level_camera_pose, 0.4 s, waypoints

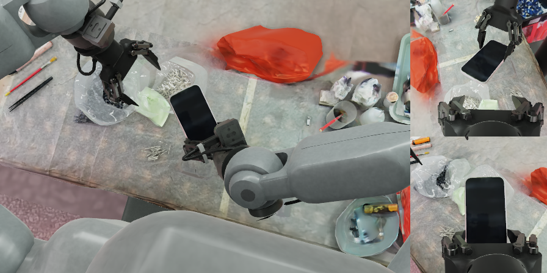R -5 961 204, -29 86 42, 88 7 47, 77. L -118 876 282, 42 89 -19, -49 4 -87, 88. Camera 1099, 0 98 20, 100 0 0
R499740301471586542588507547077 L470719321542589481451504413088

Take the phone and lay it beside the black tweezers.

R500737308460581542572500569036 L490721318530591472430501428089
